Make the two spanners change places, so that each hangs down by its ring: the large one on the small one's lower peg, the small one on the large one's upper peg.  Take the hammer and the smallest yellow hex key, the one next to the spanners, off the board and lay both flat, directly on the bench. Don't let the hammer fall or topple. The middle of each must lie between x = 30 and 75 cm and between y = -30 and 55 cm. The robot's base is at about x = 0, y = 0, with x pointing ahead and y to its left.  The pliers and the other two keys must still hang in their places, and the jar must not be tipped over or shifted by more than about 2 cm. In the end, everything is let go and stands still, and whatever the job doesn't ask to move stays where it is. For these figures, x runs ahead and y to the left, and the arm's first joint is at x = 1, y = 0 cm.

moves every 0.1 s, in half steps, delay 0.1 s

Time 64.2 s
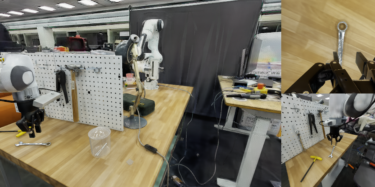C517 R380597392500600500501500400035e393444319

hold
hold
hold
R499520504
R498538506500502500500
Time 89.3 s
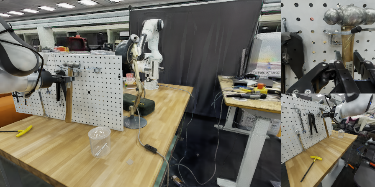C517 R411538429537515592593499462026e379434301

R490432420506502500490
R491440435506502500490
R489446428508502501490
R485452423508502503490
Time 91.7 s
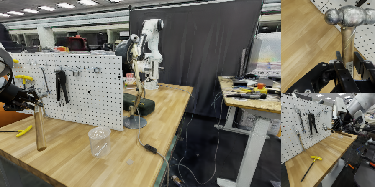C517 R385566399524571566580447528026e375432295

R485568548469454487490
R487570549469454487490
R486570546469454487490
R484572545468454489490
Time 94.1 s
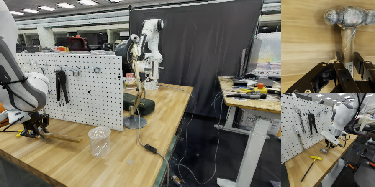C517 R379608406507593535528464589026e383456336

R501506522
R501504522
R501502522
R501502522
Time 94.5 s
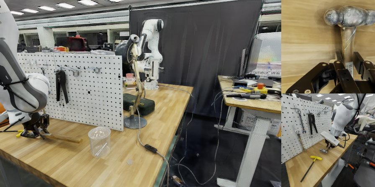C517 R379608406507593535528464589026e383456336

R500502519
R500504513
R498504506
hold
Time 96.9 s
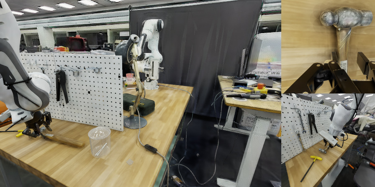C517 R379607410507592538529462588040e384457337

R499510491
R499510491
R500508494
R499508497
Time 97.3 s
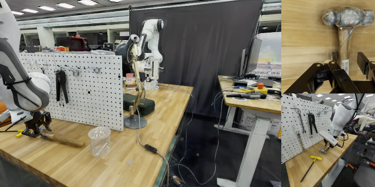C517 R379608409507593537529463588040e384457337

R500506500
R499506502
R499486496503500499500
R498468487505500498500
R497438478510500497500
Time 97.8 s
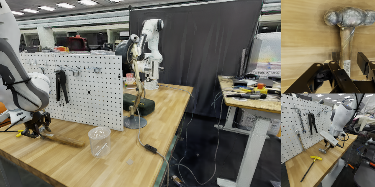C517 R379608408507593537529463588040e384456336

R497408471512502496500
R500382475517502495500
R503366480519502494500
R505374485518502491500
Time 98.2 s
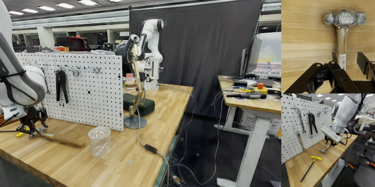C517 R378598406507591541528458586040e383450329

R506386487515502493500
R504424489511502493500
R502456488506500496500
R501480490
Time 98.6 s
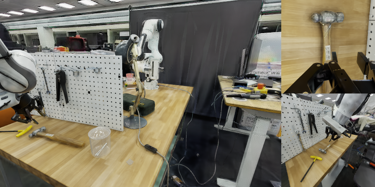C517 R378584405509587548528451583040e381441318

R502492494
R503494499
R502494501
R502494501
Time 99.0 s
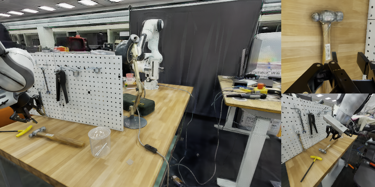C517 R379583404510587548528451582040e381440316

R500494500
R500494500
hold
hold
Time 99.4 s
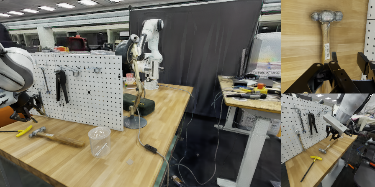C517 R379582404510587549528451582040e380440316

hold
hold
hold
hold
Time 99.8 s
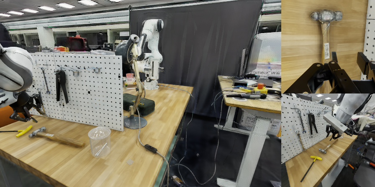C517 R379582404510587549527451582040e380439315

hold
hold
hold
hold
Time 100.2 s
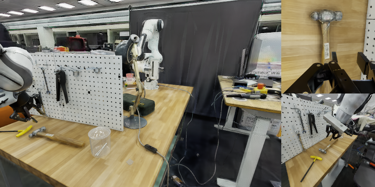C517 R379582404510587549527451582040e380439315

hold
hold
hold
hold
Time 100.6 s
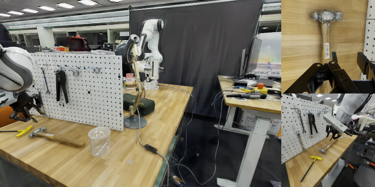C517 R379582404510587549527451582040e380439315

hold
hold
hold
hold
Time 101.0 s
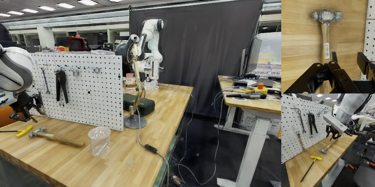C517 R379582404510587549527451582040e380439315

done
